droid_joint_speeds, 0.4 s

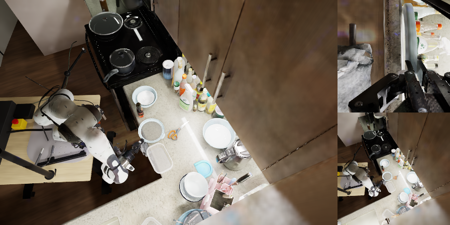R joints -38 50 -9 -122 89 82 -80, 484 -130 11, 66 75 0, 0 0 100, 13. Camera 629 -678 1432, 3 47 -88, 100 -7 0

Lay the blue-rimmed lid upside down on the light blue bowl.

[0.01, 0.00, -0.01, 0.00, 0.00, -0.01, 0.01, 1.00]
